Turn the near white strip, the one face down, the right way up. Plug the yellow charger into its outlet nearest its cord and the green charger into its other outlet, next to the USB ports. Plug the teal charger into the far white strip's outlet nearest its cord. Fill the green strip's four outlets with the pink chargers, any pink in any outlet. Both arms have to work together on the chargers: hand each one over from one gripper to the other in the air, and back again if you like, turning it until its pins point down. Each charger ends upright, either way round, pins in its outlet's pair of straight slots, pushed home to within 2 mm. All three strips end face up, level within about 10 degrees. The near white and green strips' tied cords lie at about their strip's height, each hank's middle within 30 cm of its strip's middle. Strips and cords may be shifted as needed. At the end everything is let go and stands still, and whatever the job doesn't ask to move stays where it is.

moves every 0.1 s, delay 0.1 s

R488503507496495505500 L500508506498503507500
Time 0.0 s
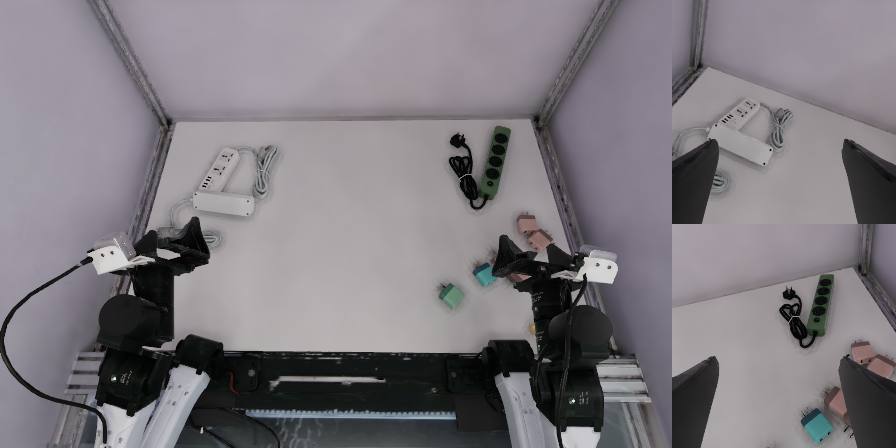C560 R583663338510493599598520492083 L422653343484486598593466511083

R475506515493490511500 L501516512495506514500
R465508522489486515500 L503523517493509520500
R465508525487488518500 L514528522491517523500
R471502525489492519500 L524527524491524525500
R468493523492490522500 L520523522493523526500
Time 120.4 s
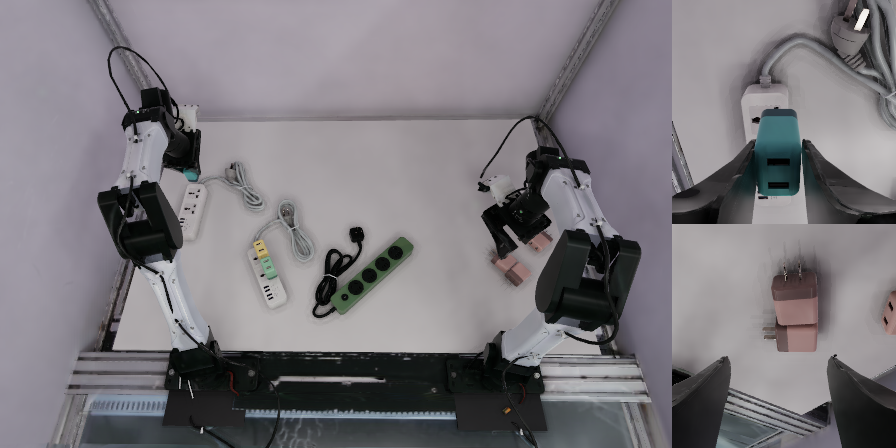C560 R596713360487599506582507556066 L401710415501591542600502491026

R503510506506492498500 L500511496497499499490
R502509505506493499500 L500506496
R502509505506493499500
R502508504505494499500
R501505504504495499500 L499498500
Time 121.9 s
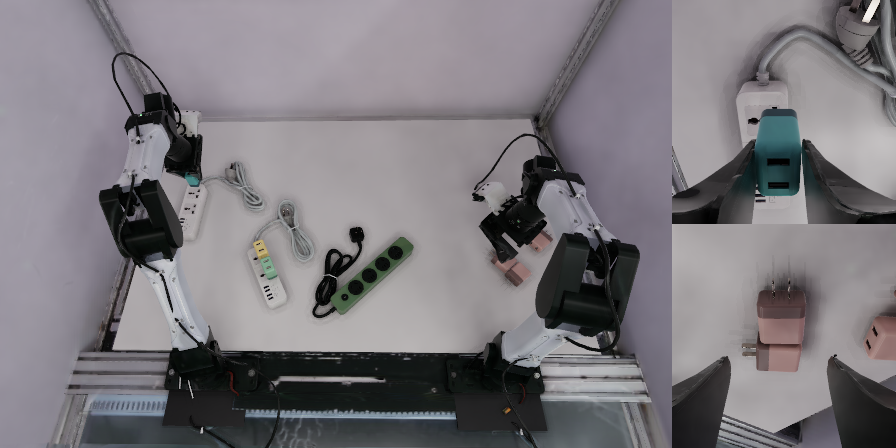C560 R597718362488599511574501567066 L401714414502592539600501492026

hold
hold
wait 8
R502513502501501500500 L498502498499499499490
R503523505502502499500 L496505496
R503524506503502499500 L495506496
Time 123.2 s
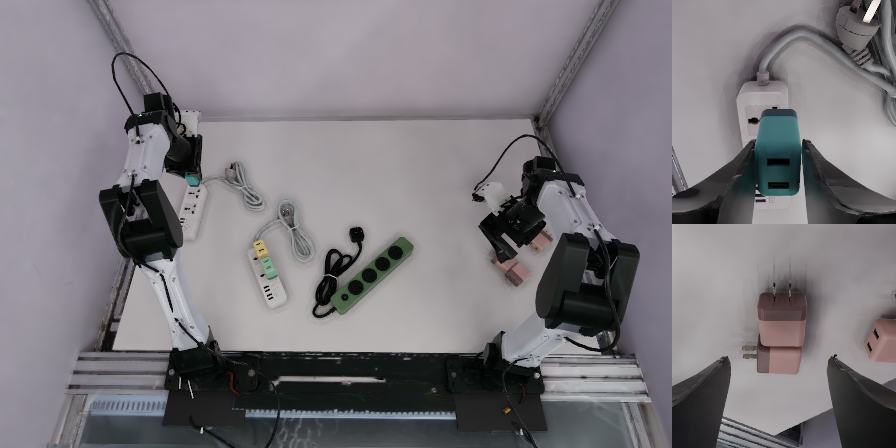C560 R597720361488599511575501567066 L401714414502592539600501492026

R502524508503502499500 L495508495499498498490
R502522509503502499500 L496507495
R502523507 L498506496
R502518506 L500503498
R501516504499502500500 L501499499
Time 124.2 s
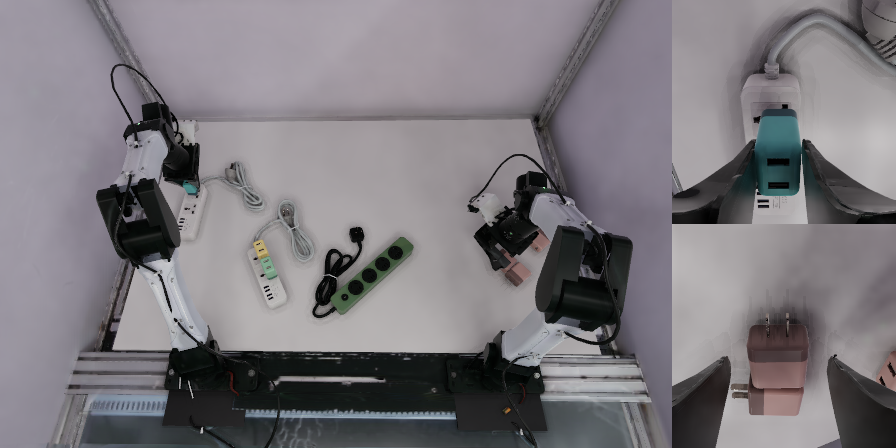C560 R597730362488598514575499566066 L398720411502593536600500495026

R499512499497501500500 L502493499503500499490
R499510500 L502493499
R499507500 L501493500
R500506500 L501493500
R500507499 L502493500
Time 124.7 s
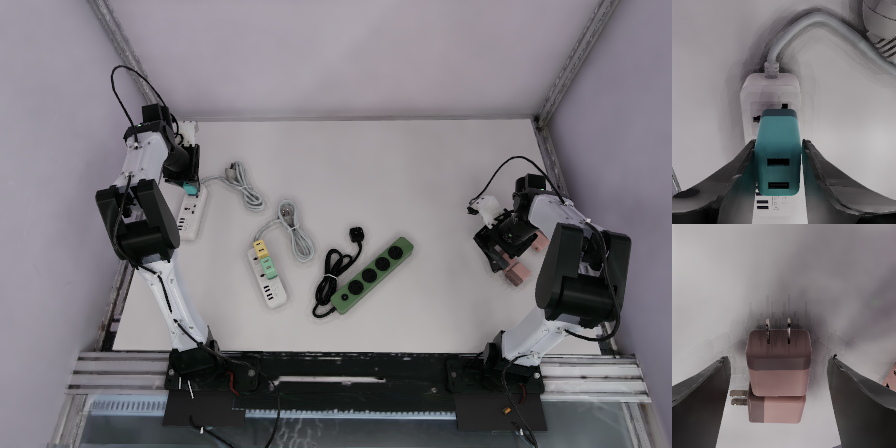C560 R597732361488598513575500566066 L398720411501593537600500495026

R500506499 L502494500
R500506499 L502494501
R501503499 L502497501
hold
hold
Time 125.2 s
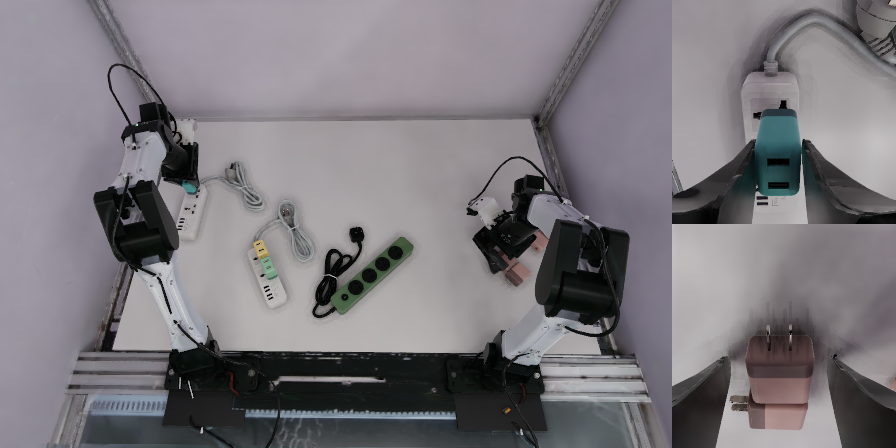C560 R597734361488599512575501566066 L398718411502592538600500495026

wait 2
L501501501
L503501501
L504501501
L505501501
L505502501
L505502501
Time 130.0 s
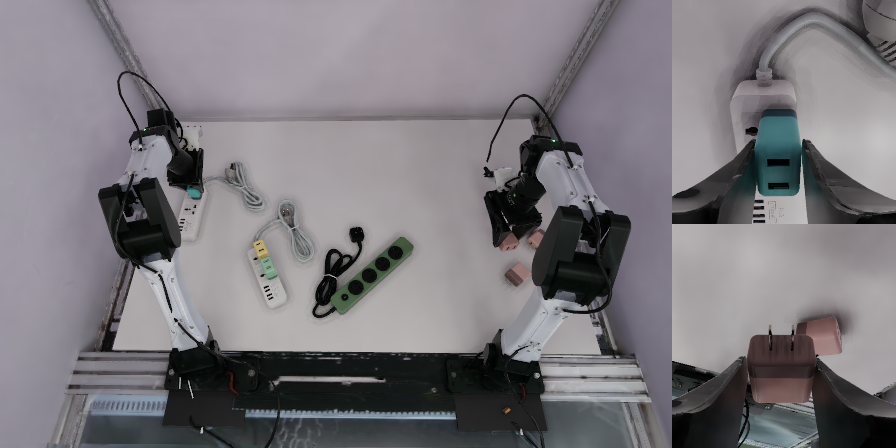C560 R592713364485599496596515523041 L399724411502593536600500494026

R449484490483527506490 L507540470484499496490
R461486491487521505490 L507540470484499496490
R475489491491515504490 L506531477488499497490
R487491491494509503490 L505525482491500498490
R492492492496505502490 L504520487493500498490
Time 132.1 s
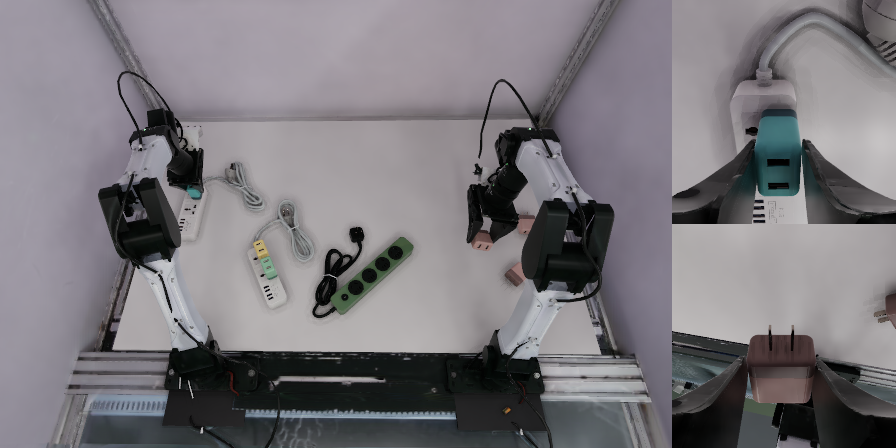C560 R577708362477596484597522493041 L399724411502593536600500494026

hold
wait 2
R487497501497507501490 L500499502502499500540
R473494501493514502490 L500499502502499500540
R460491502489520503490 L500499502502500500537
R454490502487524504490
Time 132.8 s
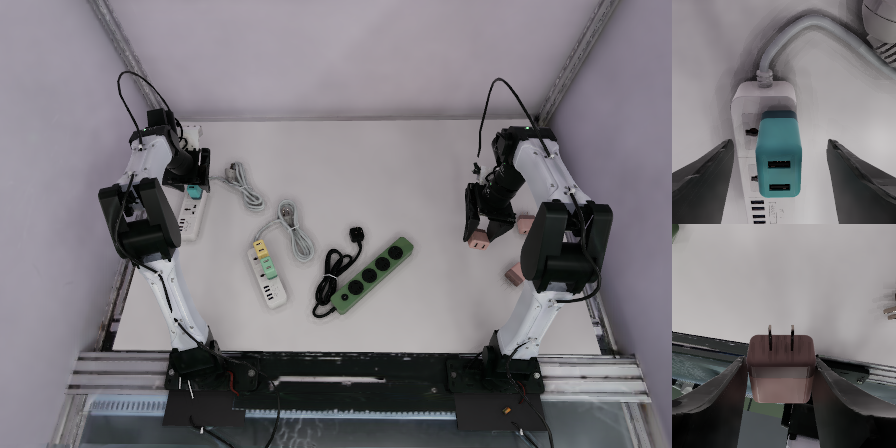C560 R573707362476596485597522488041 L399724411502593536600500494063

R457493500485524504490 L501484499501498498500
R462498499484523504490 L501468499501497495500
R466500499484522504490 L501453499502496493500
R467499501484522503490 L509444497503495491500
R466498501485521503490 L519446490502494489500
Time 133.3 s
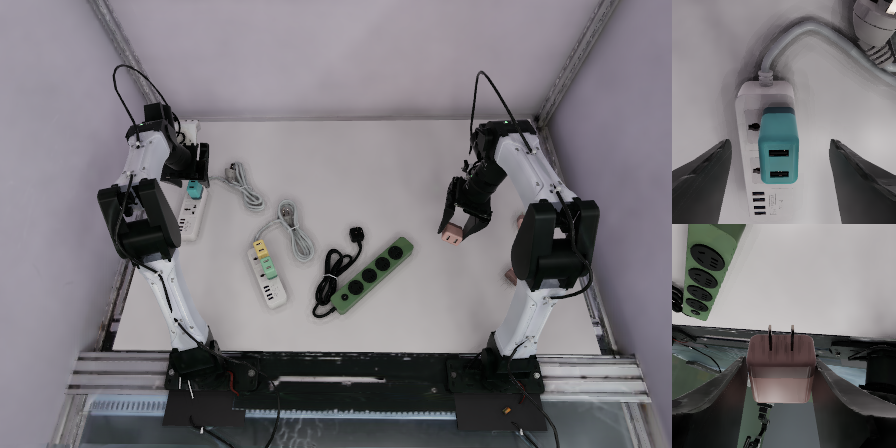C560 R559703363469593482590523464041 L399718413503592538600499495065

R466498502485520503490 L524451482500493487500
R466498501485520504490 L534454478500494487500
R467499502485520504490 L541455479503494488500
R467499503485520504490 L548460477503494488500
R467499503486520503490 L553468475502495488500
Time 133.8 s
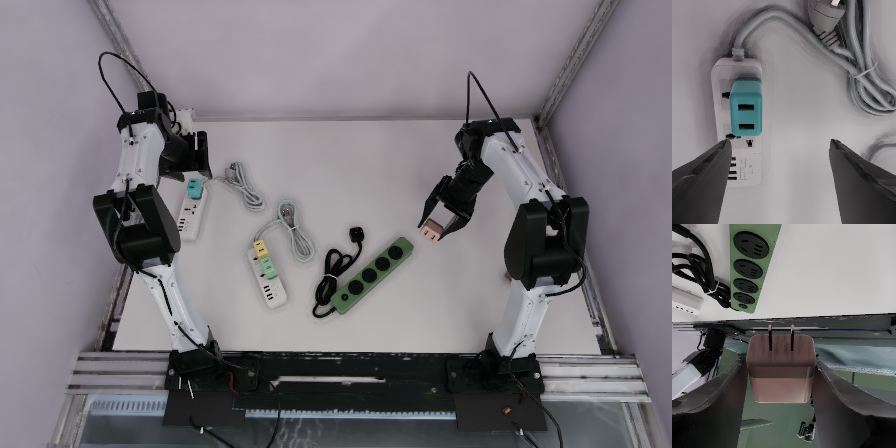C560 R547700363461590479580521444041 L407708408509592538599489502065

R466498504486519503490 L551475477502494488500
R466499505486519503490 L548479478502493489500
R466498507487520504490 L547480480503493489500
R465499508488520504490 L547477482505493489500
R465499509488520504490 L547476484506493489500
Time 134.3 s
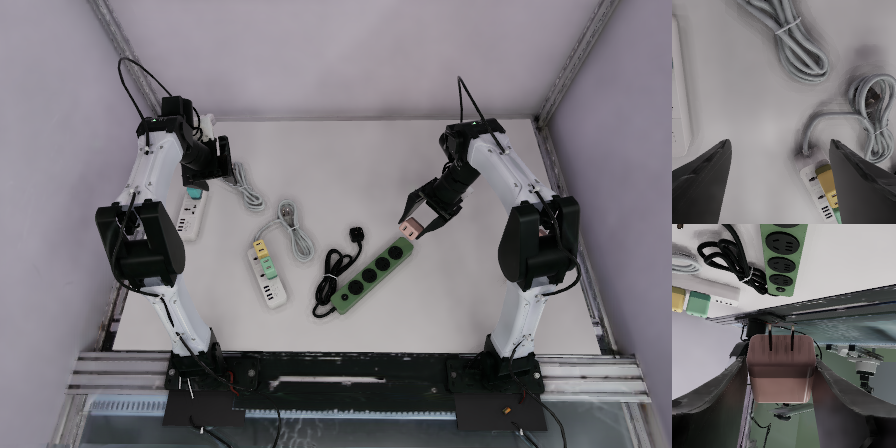C560 R536697362455586476567515427041 L425703399516591537598480506065

R465499508488520504490 L547476484506493489500
R466499507487520504490 L546477485505492489500
R466499507487520504490 L546478485504492488500
R466498506487520504490 L546479485504492488500
R466498505487520504490 L545479484504492489500
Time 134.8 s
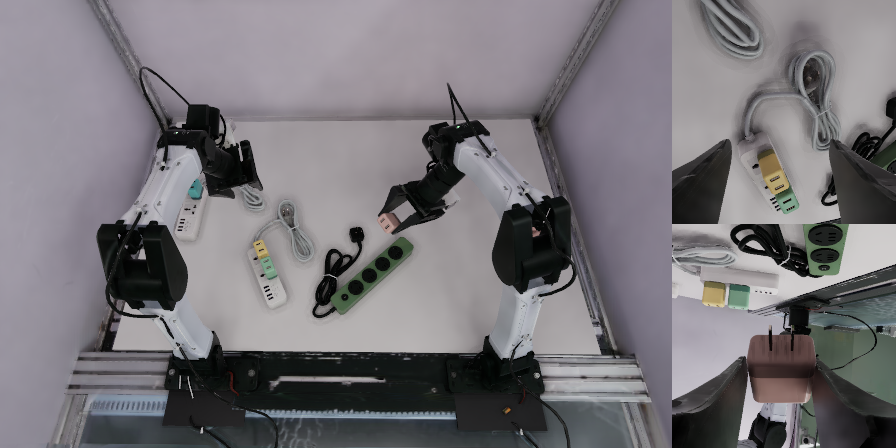C560 R524695364448582478550509414041 L443699392522589540595471511065

R467498504487520504490 L545479483504492489500
R477498503490515504490 L544479484504492489500
R486498503494511503490 L543480484504492490500
R494499503496507503490 L541481485504491490500
R497501502497504502490 L541481485504491490500
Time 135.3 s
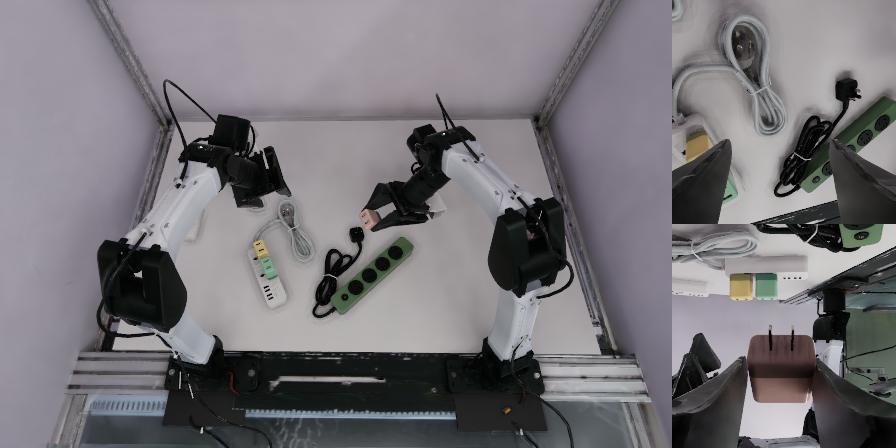C560 R515694365443579479535501406041 L461695384529586543591462514065

R498502500497502502490 L541481486503490490500
R498502500497502502490 L540480487504490490500
R498503499498501502490 L540481487504490490500
R499502500 L539482486503490491500
L539481487503490490500
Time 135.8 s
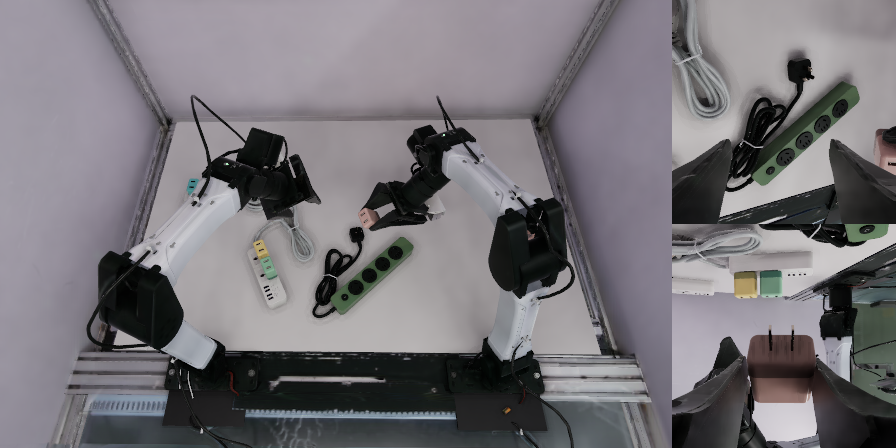C560 R514694365441578479532499405041 L478692376535582545587453518065

L539480488504490490500
L539481488504489490500
L536481489504489491500
L525483494503490492500
L520483498503491492500
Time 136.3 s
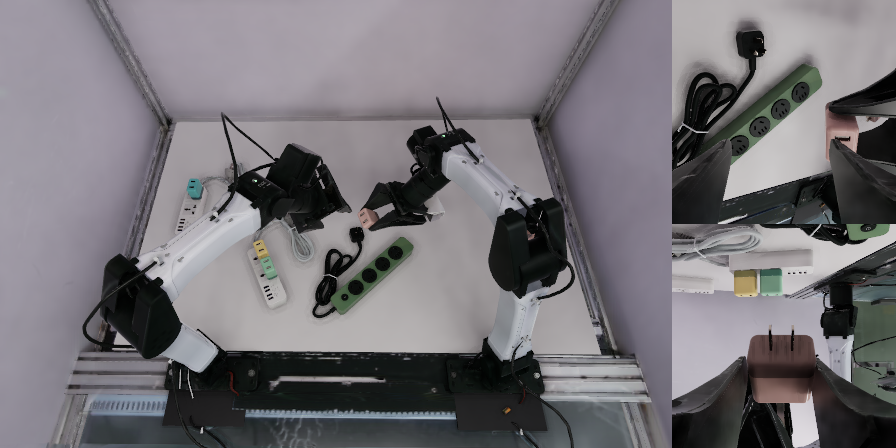C560 R514694365440577479532499405041 L495690368539579547582447521065

L516484500503491493500
L516484500504492494500
L516485498504494494500
L514485500504495494500
L510486503503495495500
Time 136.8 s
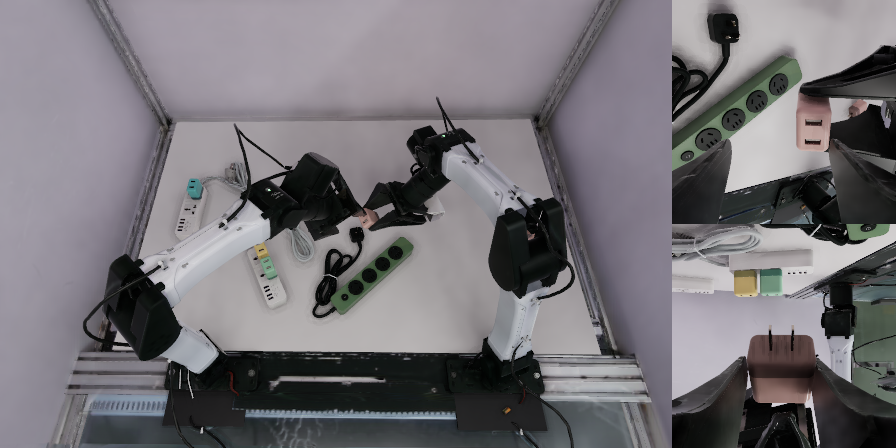C560 R514694365440577479532499405041 L502688365540577549578443525065

L508487503503495496500
L509487502503495496500
L510487502503496496500
L510486503503496496500
L507487505503496496500
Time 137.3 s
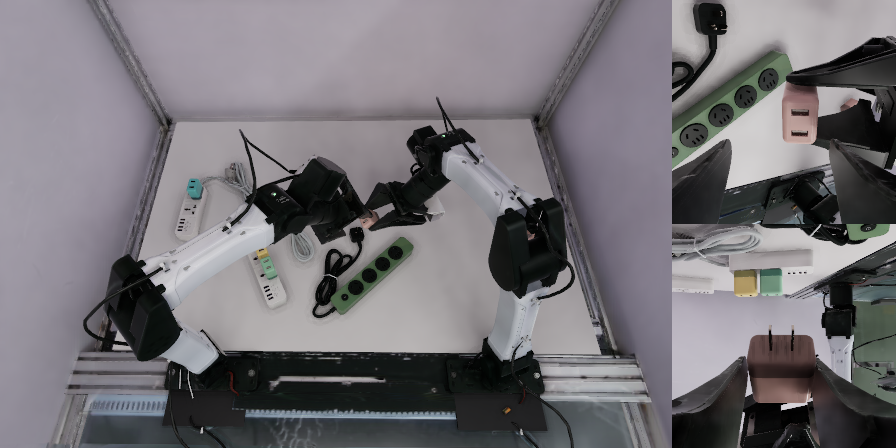C560 R514694365440577479532499405041 L505688363541576550577441526065

L505487507503496497500
L503488508504496497500
L503488508504497497500
L503488507503497497500
L503489507503498497500
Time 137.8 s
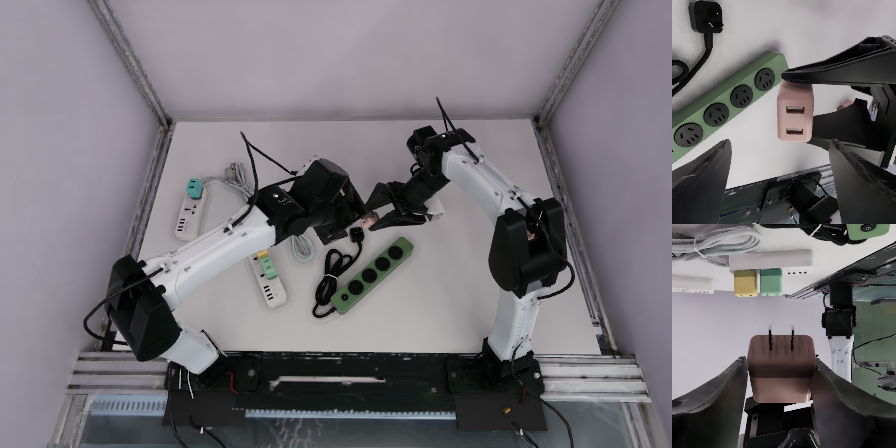C560 R514694365440577479532499405041 L506687363541575551576441527065

L502489506503498498500
L502491505502499498500
L501494503
L501497501
hold
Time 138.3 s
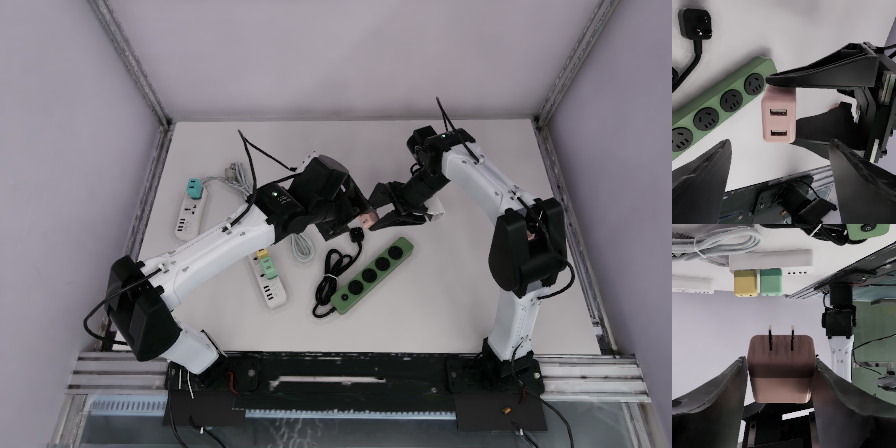C560 R514694365440577479532499405041 L507684364542573554574438527065

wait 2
L499502500
L501503504501500499500
L503504509502501496500
L508511510502501497500
L510518509
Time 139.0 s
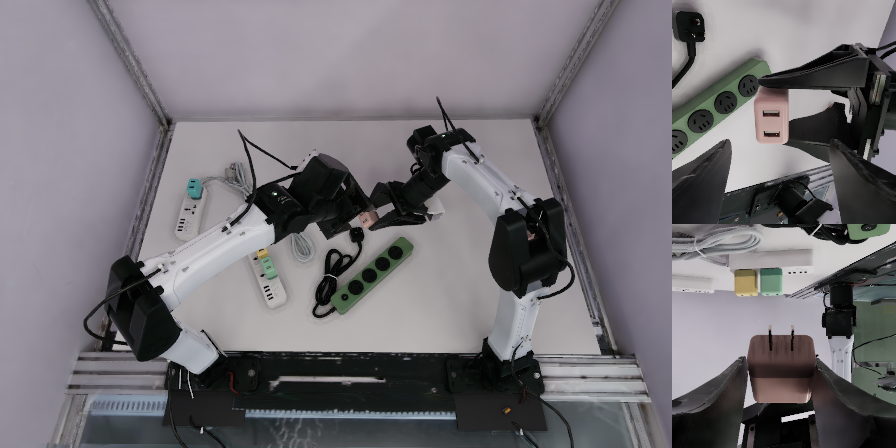C560 R514694365440577479532499405041 L508683366543571556572436526065

L507523506
L506525503498501501493
L506522500498501501493
L506519500498501501495
L505519499
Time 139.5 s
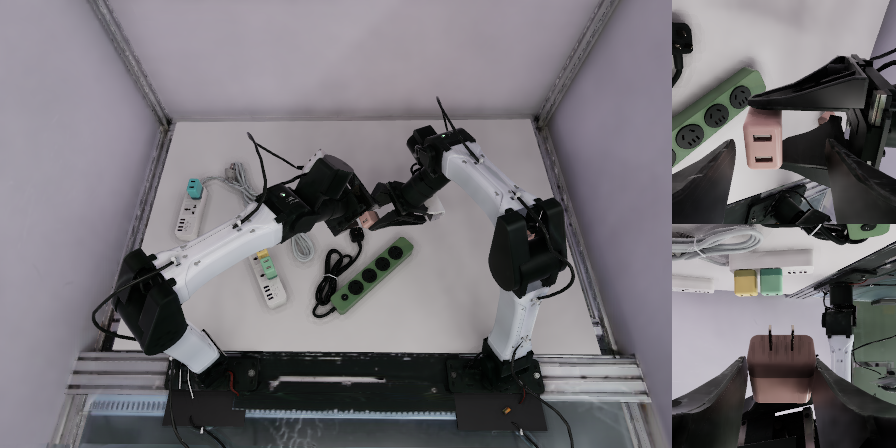C560 R514694365440577479532499405041 L511686368544569557571434525059

L504520498498501502490
L504520497498501502490
L504521496497501502492
L503520496497501502500
L501518496497501502500
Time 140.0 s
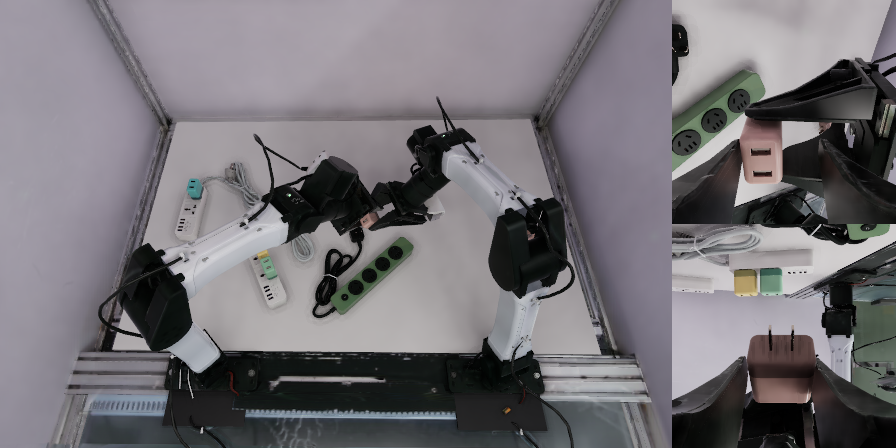C560 R514694365440577479533500405041 L512689369544570556571435525049

L499515496498501502500
L499514496
L499514495
L499514495498500502500
L499513495
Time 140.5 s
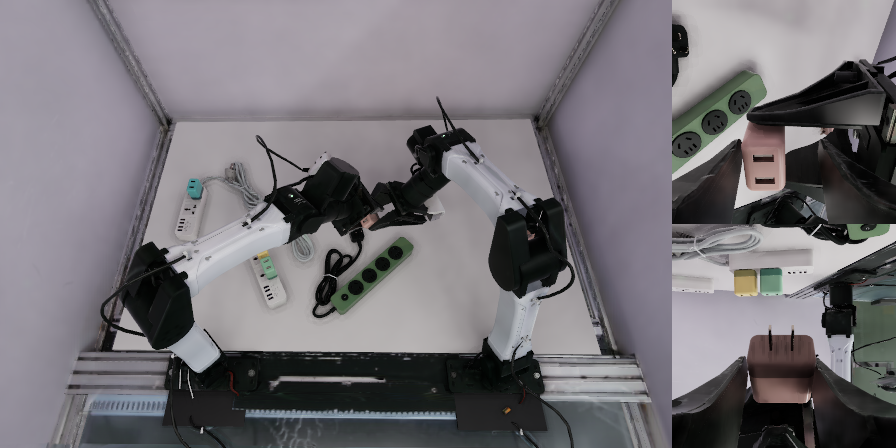C560 R514694365440577479533500405041 L513691369544570556572435525049

L500507497
L500503500
hold
hold
hold
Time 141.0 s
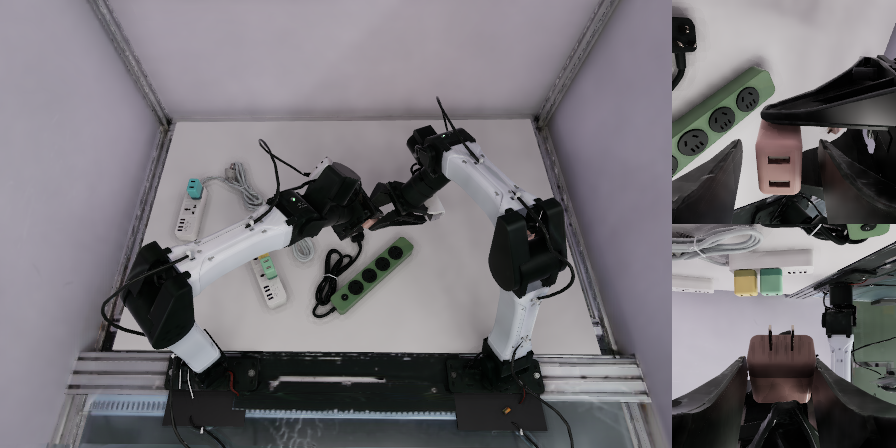C560 R514694365440577479533500405041 L513693368544572555573436526049

L499500501500500500460
L499500500500500500460
L499500500500500500462
L499500500500500500475
L499501500499500500475
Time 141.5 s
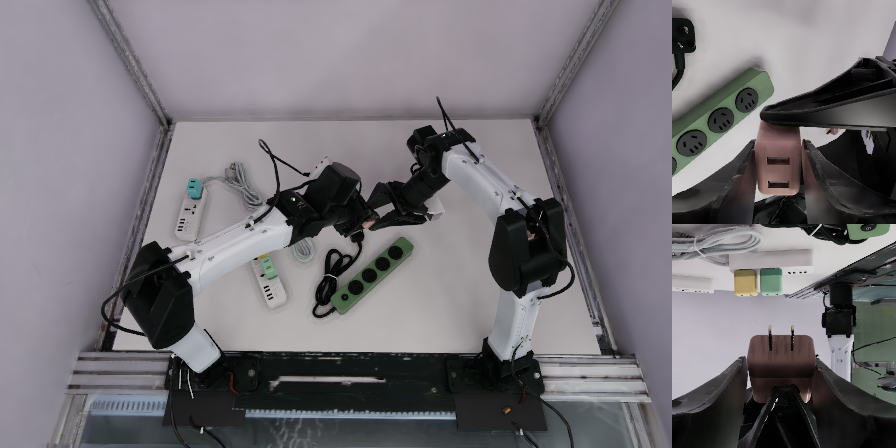C560 R514694365440577479533500405041 L513693368543571555572436526026

L499501500499500500475
R500501500500500500526
R500501500500500500526
R500501500500500500525
hold
hold
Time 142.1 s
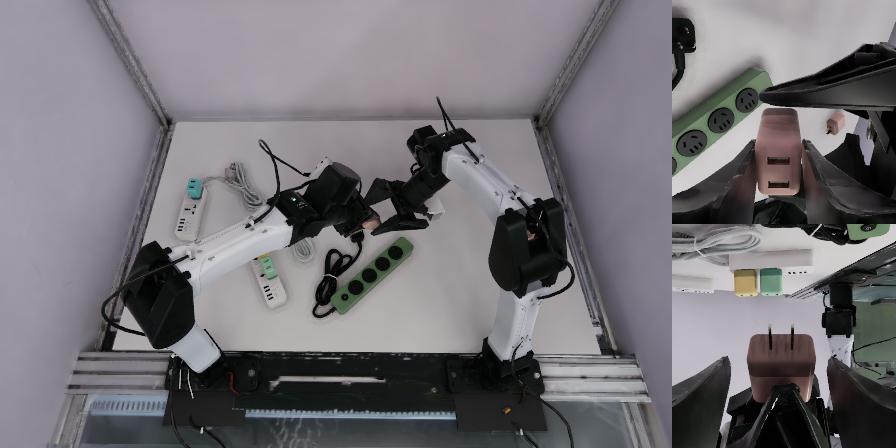C560 R514694365440577479533500405065 L513693368543571555572436526026

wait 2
R512494504
R523487508
R537485509502499495500 L499502494501505504490
R546486506504497491500 L498504489502510507490
R544491498504495488500 L498505486502513509490
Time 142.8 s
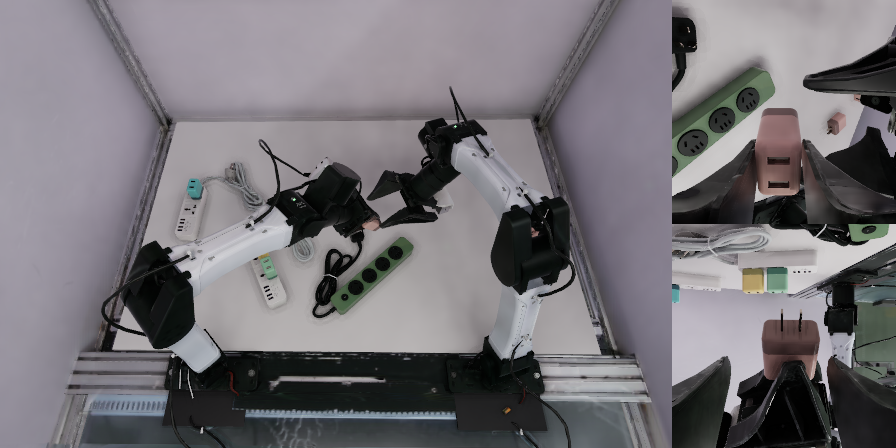C560 R520691369441578482531502405065 L513693368543572554573437526026

R544500489504494486500 L497505484503515510490
R546507485504493485500 L498504481504516511490
R547510482505493485500 L499503481504517511490
R550509479506494484500 L498502480504517511490
R551508478508494484500 L497501481504518510490
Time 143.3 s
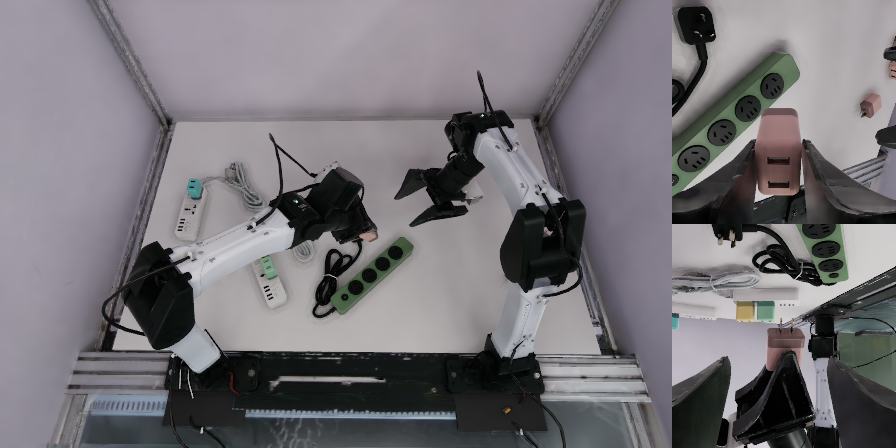C560 R536692369454587484536502407065 L511697363542576549583446513026

R549507478508494485500 L497499483505517510490
R549508479508493485500 L498498482505518510490
R549511482508493484500 L498498482505518510490
R548512484509493484500 L498497482505518509490
R548513485509493484500 L498496484505517509490
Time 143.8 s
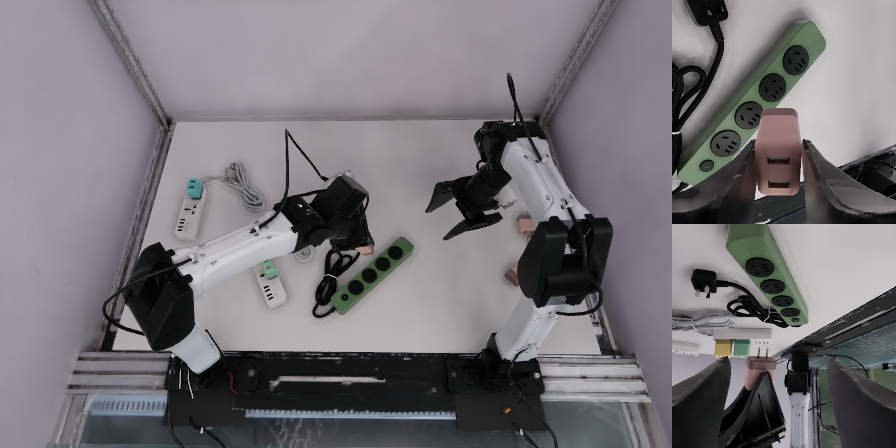C560 R554696363470595489541502409065 L510700357541581543590457496026

R549512486510493484500 L499496484505517509490
R549512487510494485500 L499495485505517509490
R549512487510493484500 L499495486505518509490
R550513487510493484500 L500495487506518509490
R548512488510493484500 L500496489506517509490
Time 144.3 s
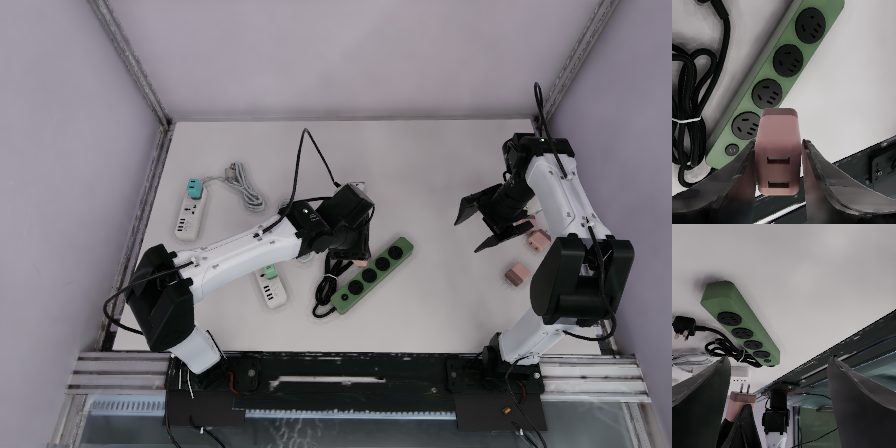C560 R571700358485599496546503411065 L509702350538584537592468478026

R549513489509493483500 L500498489505517510490
R550513490509493483500 L500500490505517510490
R549513490509493483500 L500500491505517510490
R550515490510493482500 L499502492505517510490
R550516491510492481500 L500502494506517510490
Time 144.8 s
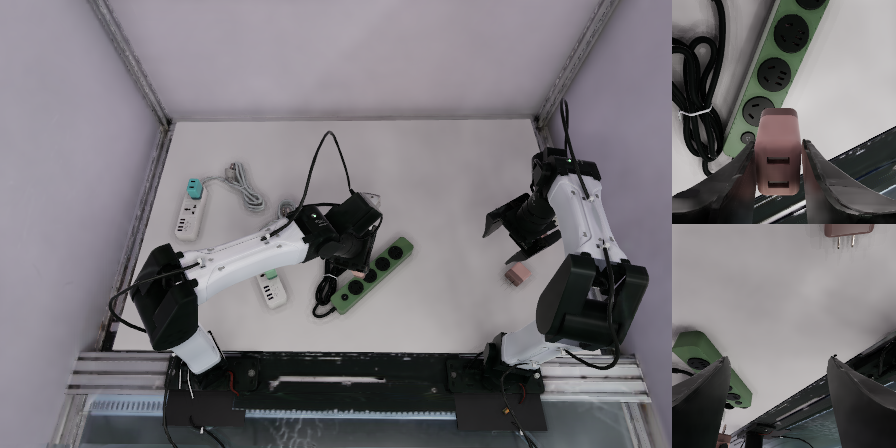C560 R587705353501600504550503414065 L508705345535588532589479460026

R547516492510492482500 L500502496506517510490
R538520497510493482500 L500503499506516509490
R527524501509494483500 L500502501506514508490
R519524503509494485500 L500501503506512507490
R516520506509495487500 L500499503505510506490
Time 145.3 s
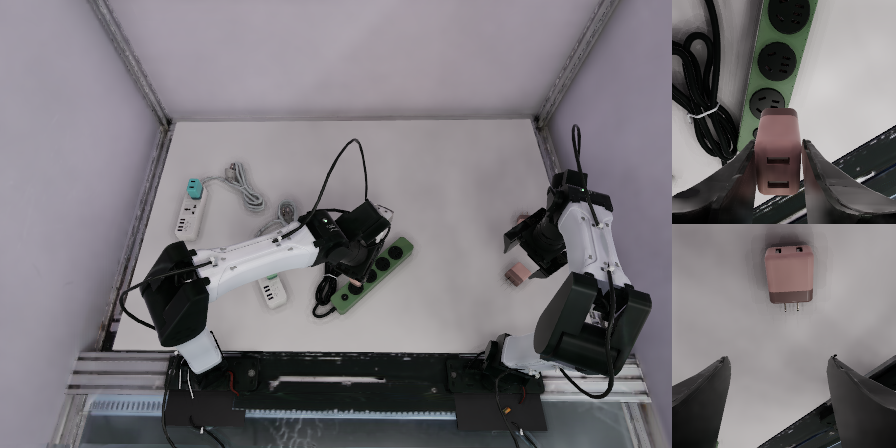C560 R600713348516598512556501417065 L508709343531591528582489444026

R514515508509496488500 L501498503505509505490
R512510508508497489500 L502496504505507504490
R509506507506498491500 L502497504505508505490
R507502506505499493500 L502499504505509505490
R505500504504499494500 L502500504505510506490
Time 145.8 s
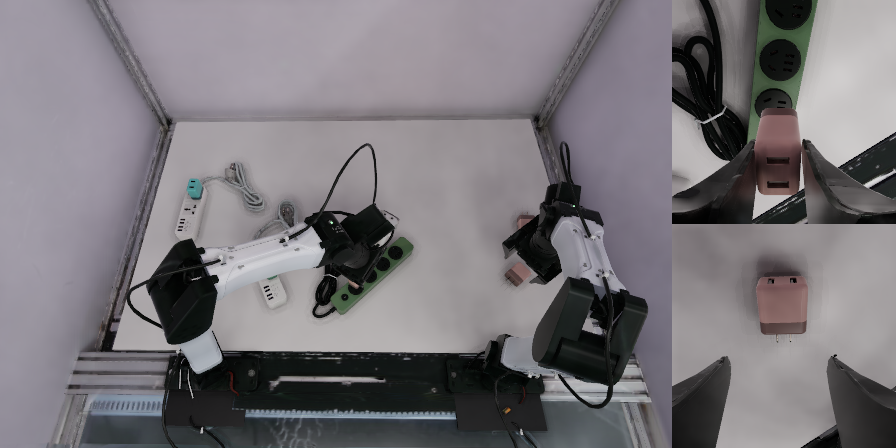C560 R603719349523596517559501419065 L507712343529592527577495437026

R504500502503499495500 L501501503505510506490
R503500501502499496500 L501501504505510506490
R503500501502499496500 L501498504504508505490
R502500501502500497500 L501495504504506503490
R502500501501500497500 L502493504504504502490
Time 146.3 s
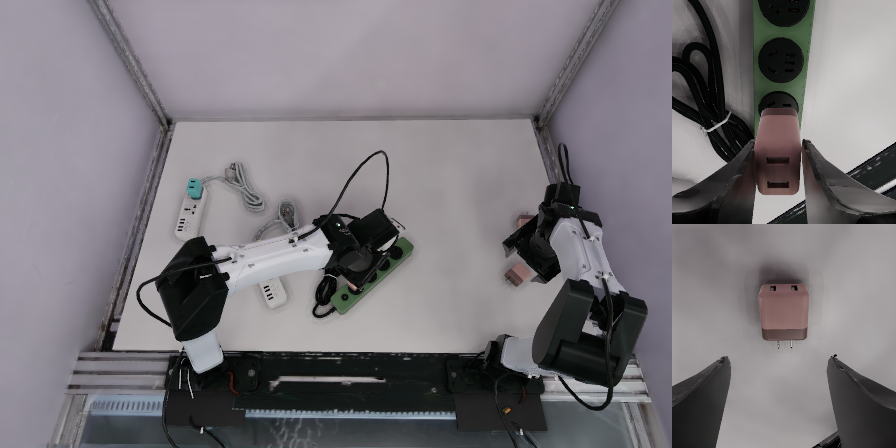C560 R603719349525595519559501419065 L507715342526593526571500429026

L502491504504502501490
L502491504504502501490
L502491503503502500490
L502493503
L500496502
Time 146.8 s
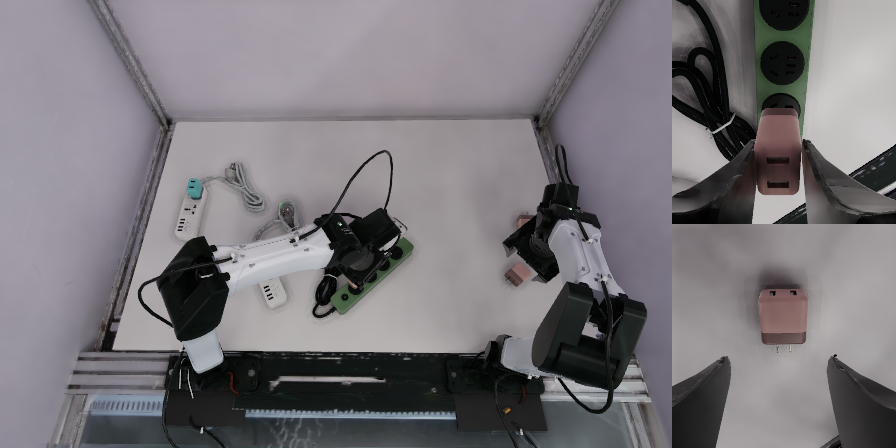C560 R604718350528594520559500420065 L508714343526593527569502428026

L500498501
L500498500
hold
hold
hold
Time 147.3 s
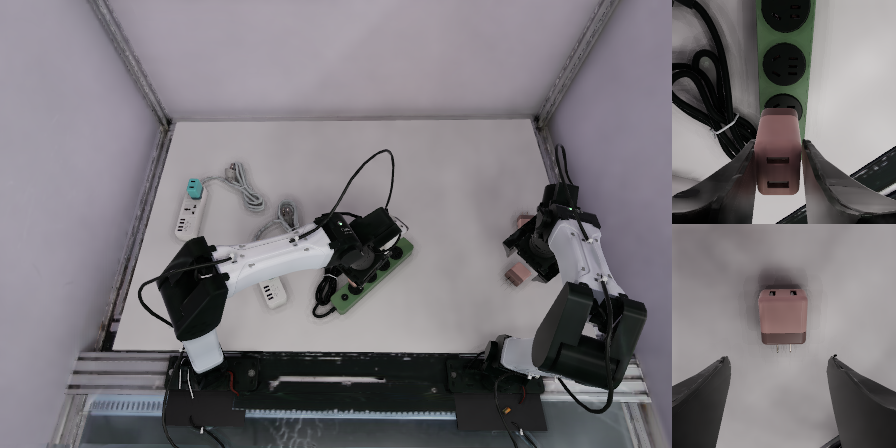C560 R604718350528594520559500420065 L508714344525593528569503427026

R501513502501500500500 L502503498
R502522504502499500500 L504506496499501498490
R502524505 L504507496
R503522507503499500500 L503509496
R504518509504499499500 L503512495498501497490
R503517508504499500500 L502513494498501497490
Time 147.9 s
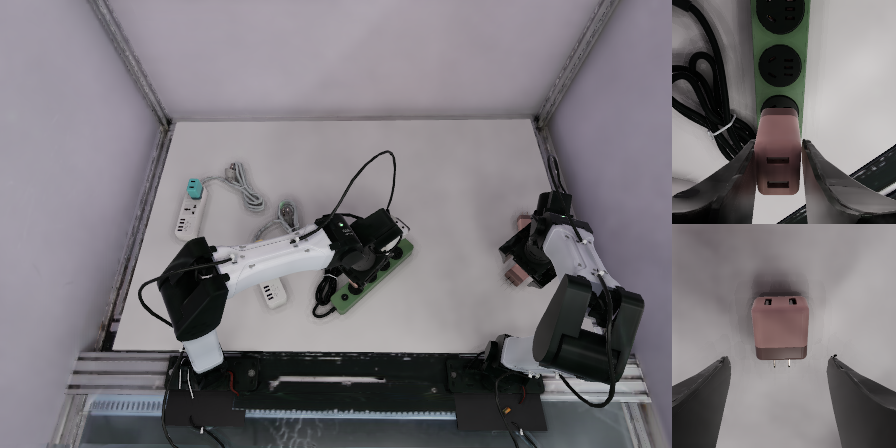C560 R604726349527594520560500420065 L508714343526592528568503427026

R503512506 L501512494498501498490
R502510505 L502509495499501497490
R502508503501499500500 L502506496499501497490
R501510501 L501507496499500497490
R501511499 L500506496499500497490
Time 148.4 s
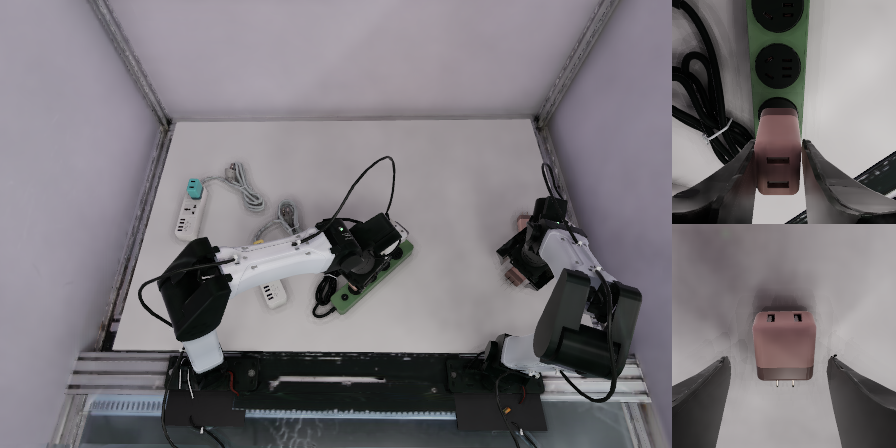C560 R604730350528593522560501420065 L508716342526593528568503426026

R500511499499499501500 L500505496499500497490
R500510498 L500505495499501497490
R501507500 L501503496499501496490
R501505500 L501502496499500496490
R501503501 L502500496499500496490
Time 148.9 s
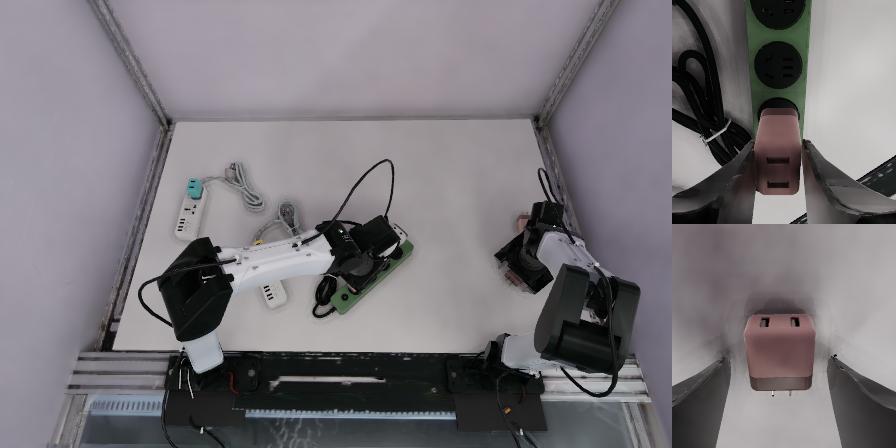C560 R604733349528594521560500420065 L508718342526593527568503426026

R501502501 L502499497499500496490
R501502500 L502499496499500496490
R501502500 L502499496499500496490
R501502500 L502498497499500497490
L502497498
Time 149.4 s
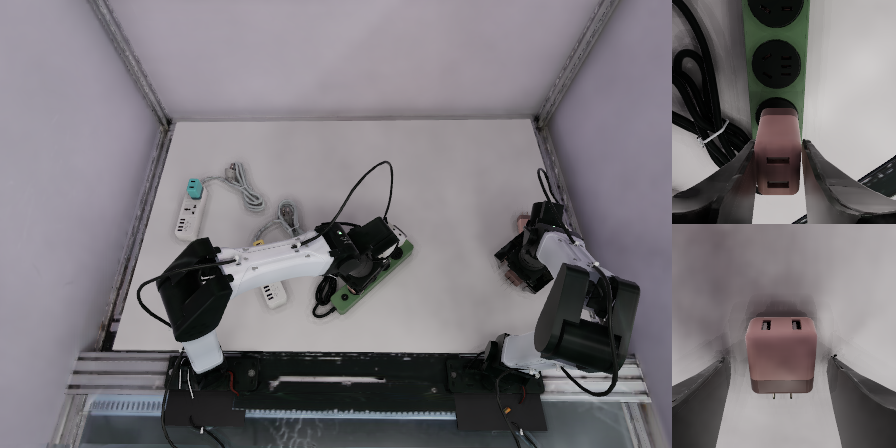C560 R604734349528594521560500420065 L507719342527593527567502426026

L502498499
hold
hold
hold
hold
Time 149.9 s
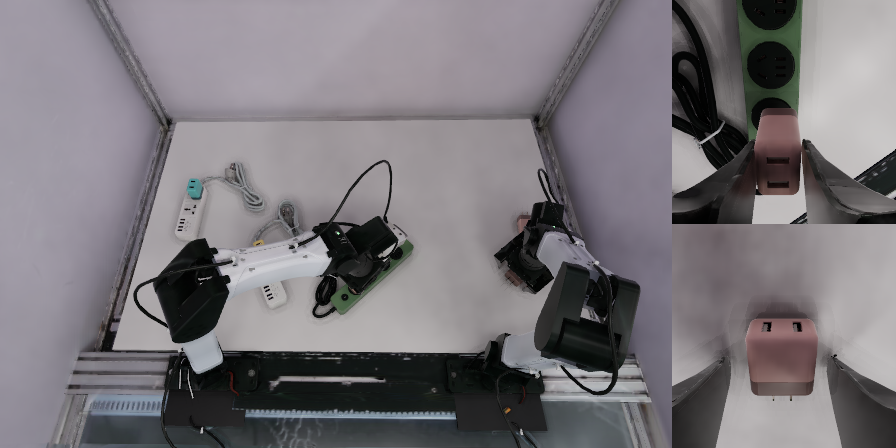C560 R604734349527594521561500421065 L508718341529592527567500426026

R499500500499500500460 L500501499
R500500500499500500460 L500501499499500500490
R500500500499500500460 L500503499
R500499500500501500460 L500505499
R500499500500500500460 L499507499499501502490
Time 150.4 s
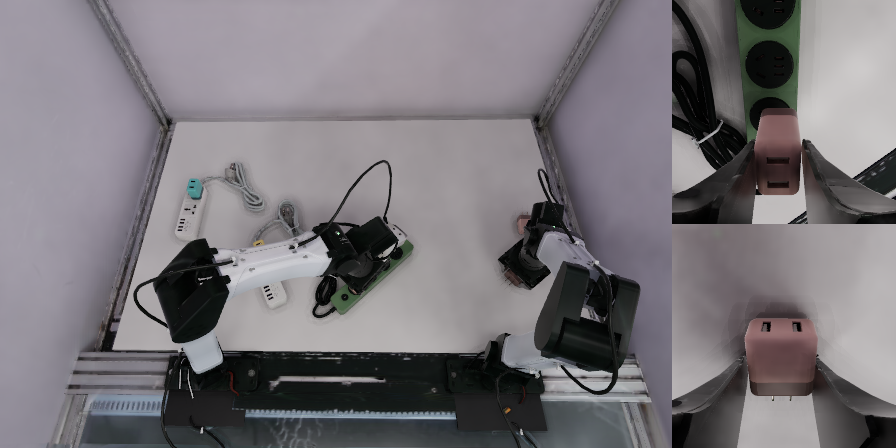C560 R604734349527594521561501421041 L508718341529592526567500426026

R500499500500501500460 L500508500
L500509500499500502490
L500511500498500503490
L499510500498500503490
L499510500498501503490
L499510500498500503490
L499510500498500503490
L499510500499500503490
L499510500499500503490
L499509500499500503490
L499507500
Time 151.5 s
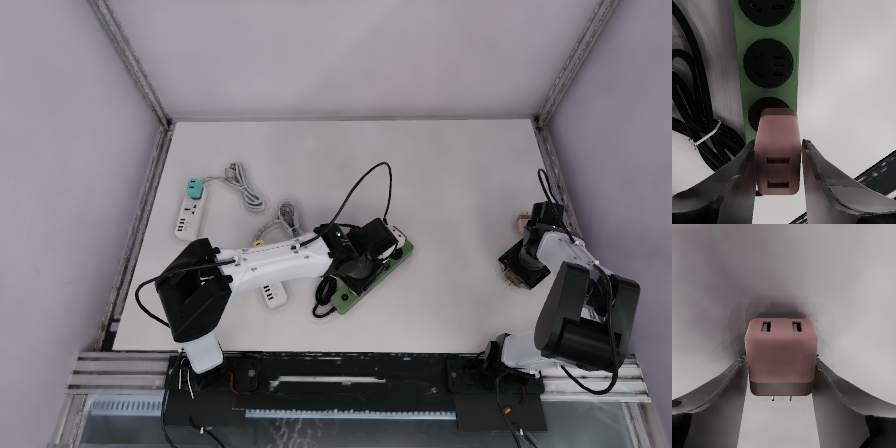C560 R604734349527594521561501421041 L508720341528593525567500426026

L499504500
hold
hold
hold
R500484500502493500490 L499505500
R500469501504486500490 L498510499
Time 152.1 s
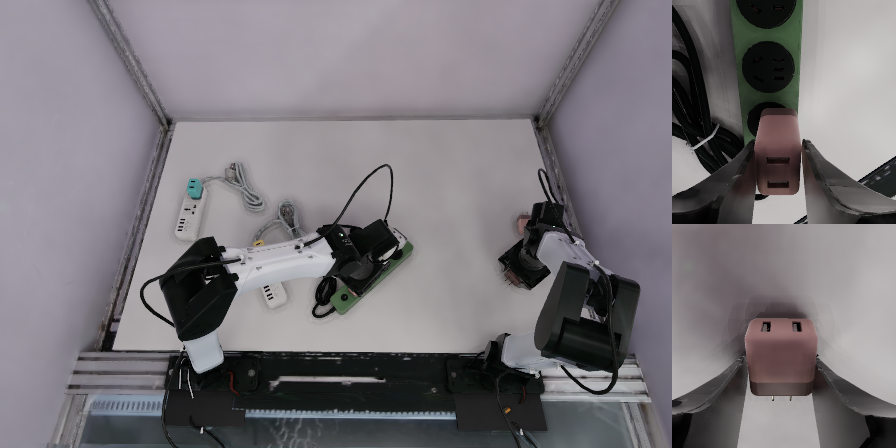C560 R604734349527594521560500420041 L508721341527593525567500426026

R500465502505484500490 L498511499500501499490
R499455508509479499490 L494515496499501502490
R495454508510476499490 L489518493497501504490
R493466505507479500490 L488518493497500505490
R486468507508477500490 L482524490495500508490
